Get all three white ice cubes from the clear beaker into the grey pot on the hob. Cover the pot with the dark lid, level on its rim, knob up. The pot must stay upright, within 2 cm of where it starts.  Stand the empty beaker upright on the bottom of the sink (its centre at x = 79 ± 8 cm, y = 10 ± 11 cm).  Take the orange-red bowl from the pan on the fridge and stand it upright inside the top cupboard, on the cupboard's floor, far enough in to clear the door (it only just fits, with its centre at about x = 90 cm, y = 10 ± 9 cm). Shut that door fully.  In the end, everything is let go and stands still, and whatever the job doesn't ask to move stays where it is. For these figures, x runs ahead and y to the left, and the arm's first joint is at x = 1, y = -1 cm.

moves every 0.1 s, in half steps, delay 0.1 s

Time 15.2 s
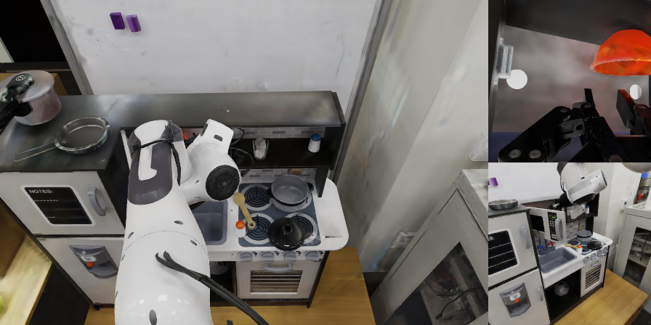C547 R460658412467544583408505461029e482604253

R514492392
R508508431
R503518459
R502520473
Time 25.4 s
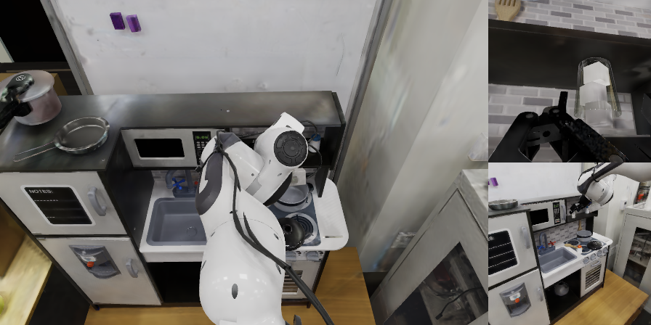C547 R509674422487568572402499482075e496612265

R506504518
R501504511503500500460
R498500506501500498460
R496498499501500498460
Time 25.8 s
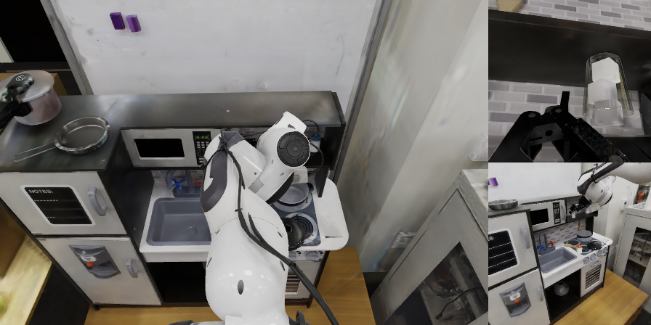C547 R510675425487567573402500482062e497614266

R495496496500500500460
R497498495500500500460
R498500493500500500460
R499500494500500500460
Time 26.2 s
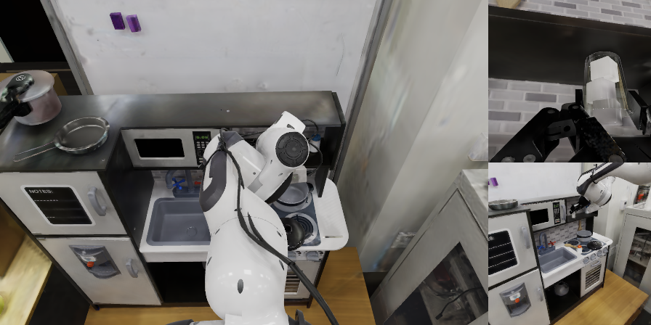C547 R509675425487566574402500482047e497614267

R499500494500500500460
R499500494
R499500494
R499500494
R499500494
R499492486
R499484479
R504476441497496500490
